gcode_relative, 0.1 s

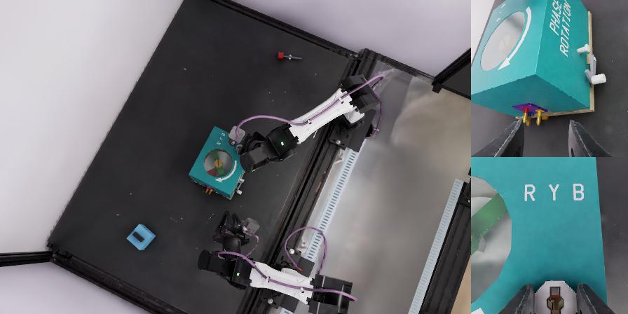R 305 -15 131, 60 -1 -80, -2 -100 0, 25. L 238 203 131, 41 -80 -43, -78 -7 -62, 27. Camera 192 275 1369, 9 -20 -98, -90 -43 0

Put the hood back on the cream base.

T1 G91 G1 X-0.8 Y0.3 Z1.5 A0.2 B-0.2 C0.1 S37.5
T2 G91 G1 X0.0 Y0.0 Z0.0 A0.0 B0.0 C0.0 S26.3
